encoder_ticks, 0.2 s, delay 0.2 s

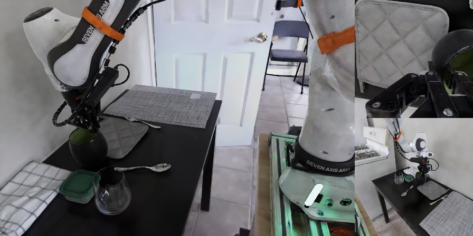R joints 12 28 -8 -109 -13 134 13, 623 9 108, -2 -22 -98, -2 98 -22, 18. Camera 182 508 511, 27 -81 -52, -95 -31 -2
2186,2370,1955,810,1900,3575,2197,18

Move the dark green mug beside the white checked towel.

2187,2371,1954,805,1898,3591,2201,18
